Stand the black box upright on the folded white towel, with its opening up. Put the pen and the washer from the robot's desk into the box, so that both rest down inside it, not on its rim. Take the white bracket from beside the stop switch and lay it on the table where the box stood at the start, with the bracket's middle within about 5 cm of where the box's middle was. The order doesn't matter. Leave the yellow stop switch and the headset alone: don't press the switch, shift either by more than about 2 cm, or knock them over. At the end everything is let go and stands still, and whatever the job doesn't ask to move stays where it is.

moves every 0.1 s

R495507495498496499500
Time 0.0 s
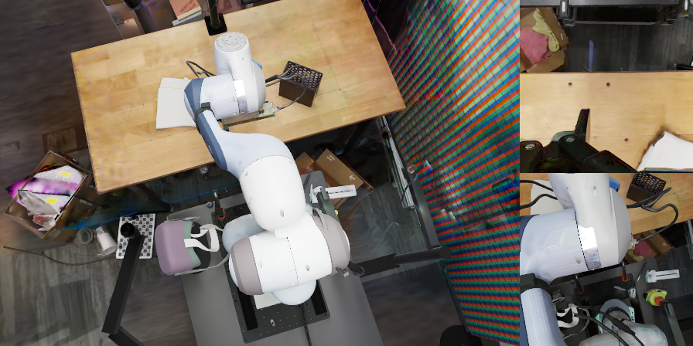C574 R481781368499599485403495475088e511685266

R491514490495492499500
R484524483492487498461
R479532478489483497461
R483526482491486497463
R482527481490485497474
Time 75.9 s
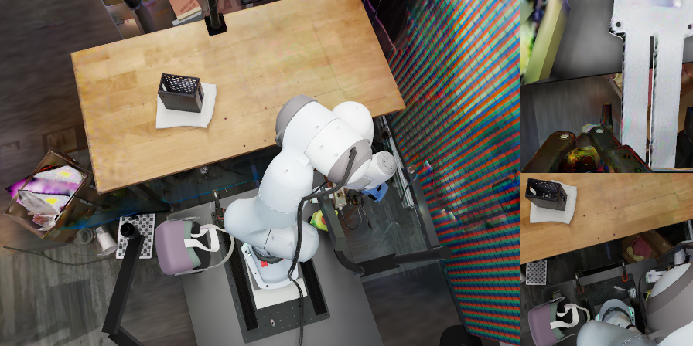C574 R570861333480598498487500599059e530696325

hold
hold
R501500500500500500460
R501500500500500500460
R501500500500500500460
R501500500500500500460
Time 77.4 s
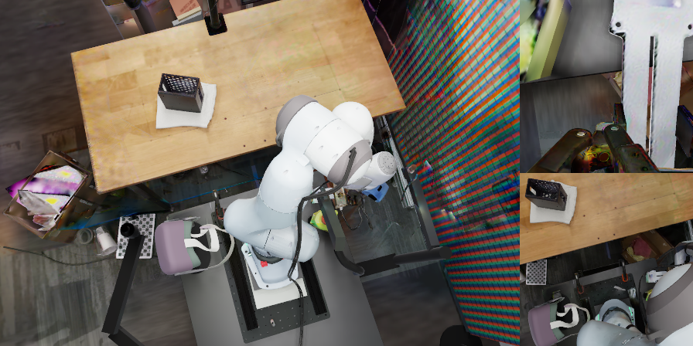C574 R571860333480598498487500599042e529695324

R499470514
R493461523
R485463534
R480468541501502502490
R479476537500502502490
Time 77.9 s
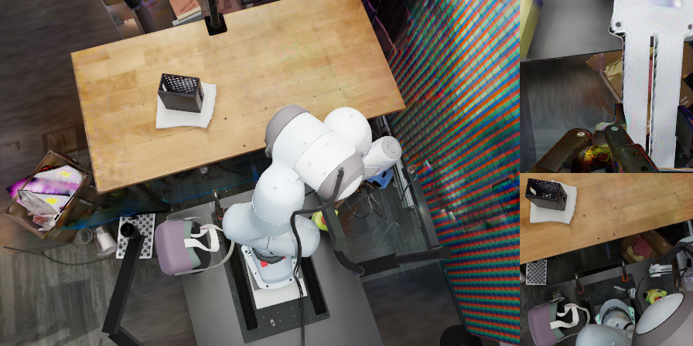C574 R571849343481598499486499599042e524689316

R479486537499502502490
R481493539498502502490
R482497543498502502490
R486499534497502501490
R486502536497502501490
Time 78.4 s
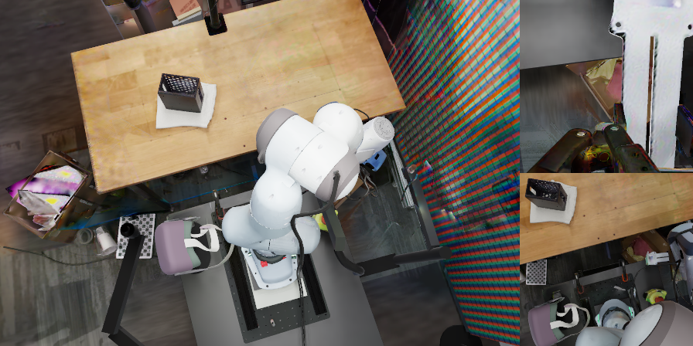C574 R565845356481598500486497599042e520688315

R486504539497502501490
R484505545497502502490
R487506536497502502490
R486508538496502501490
R486508539496502501490
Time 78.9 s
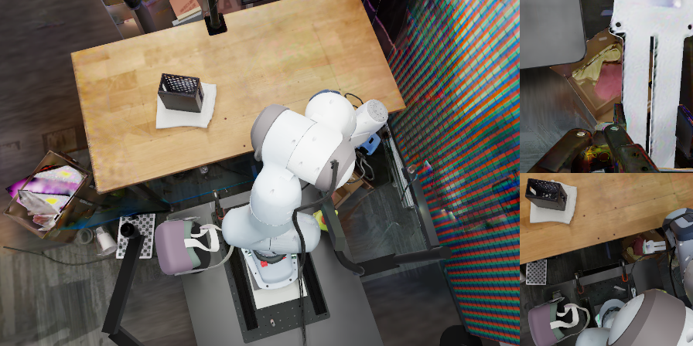C574 R562844370481598501486496599042e518690319

R483508545496502501490
R485508537496502501490
R485509539496502502490
R484509540496502502490
R483509546497502502490
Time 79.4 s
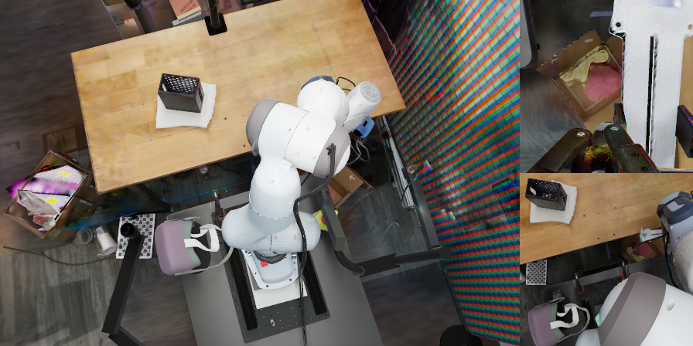C574 R558843384481598501486497599042e516692325

R485509537497502501490
R483510538497502501490
R482510540496502501490
R480510546496502502490
R483510537496502502490
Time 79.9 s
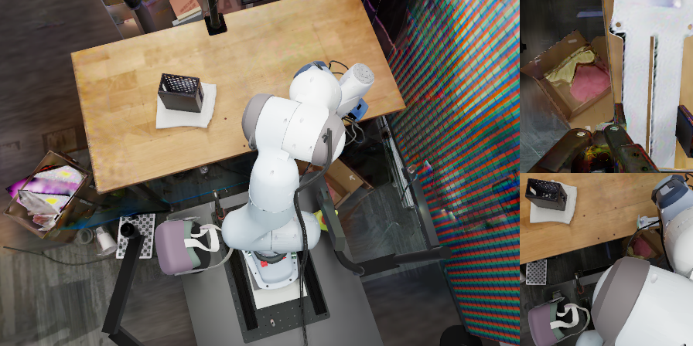C574 R554842398481598501486496599042e515695331

R482511539496502502490
R482512540496502502490
R480511546497502502490
R482512537497502501490
R480513539496502501490
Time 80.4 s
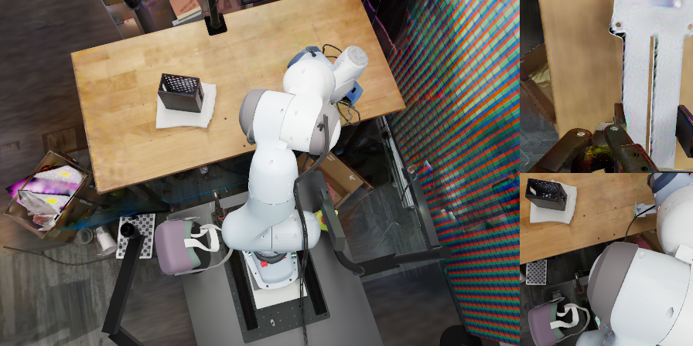C574 R550842411481598501486496599042e513700337

R479514540496502501490
R478514544496502502490
R481514535496502502490
R483520530496502502490
R484523525496502502490
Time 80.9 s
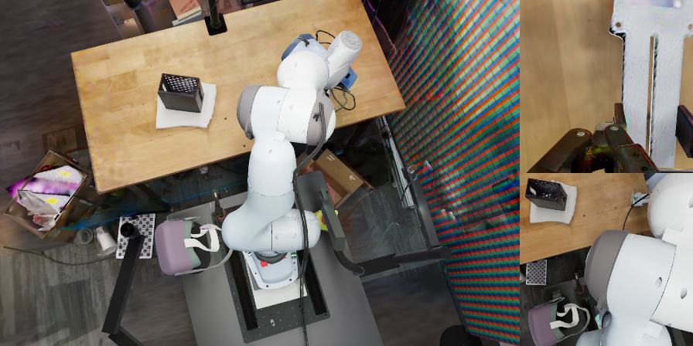C574 R547842424481598501486496599042e512704343

R484525523496502502490
R484525521496502502490
R485522516496501502490
R486522512497501502490
R486521508497502502490
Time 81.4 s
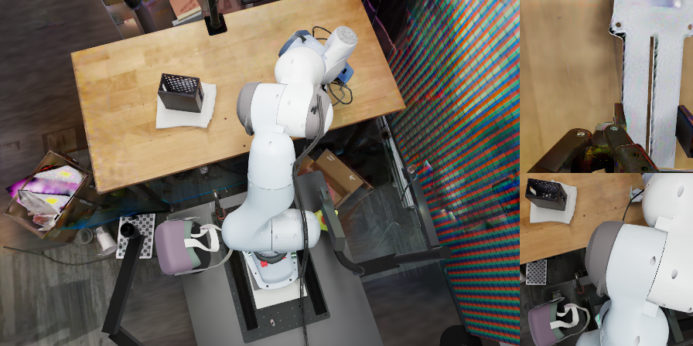C574 R546846430482598500485497599042e511709347

R487522506497502502490
R487522505497502502490
R487523505497502502490
R487523506497502502490
R488521505498502502490
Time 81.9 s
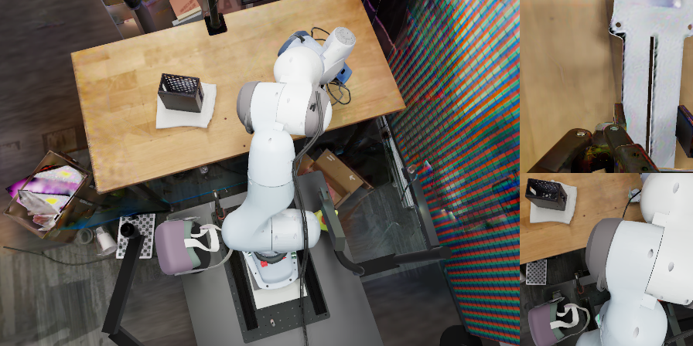C574 R545849430481598500485498599042e511711349

R489518505498502502490
R490515504498502502490
R490514504498502502490
R489513503498502502490
R488513503498502502490
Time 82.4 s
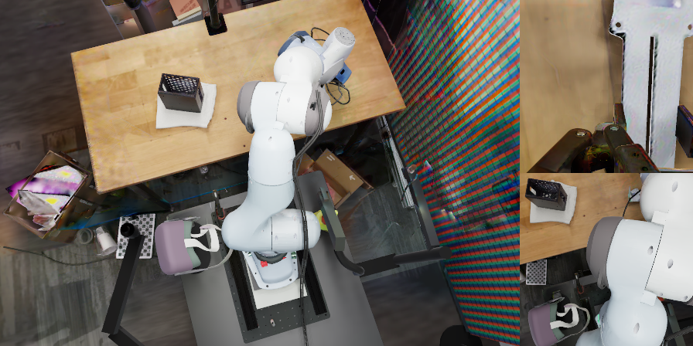C574 R544851431481598500486498599042e511713350

R490512502
R494509501
R497505501
hold
R500500500
